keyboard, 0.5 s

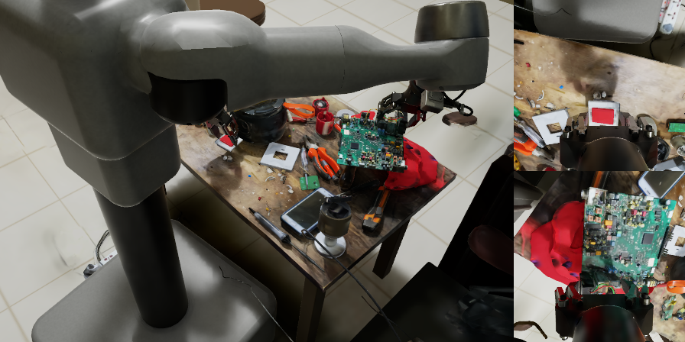R 349 817 926, -14 93 33, -98 -18 9, 74. L -76 893 942, 24 96 14, -80 11 58, 55. Camera 947, 0 73 68, 100 0 0

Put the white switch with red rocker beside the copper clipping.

R> x41 L> a120 f7 w76 e13 x41
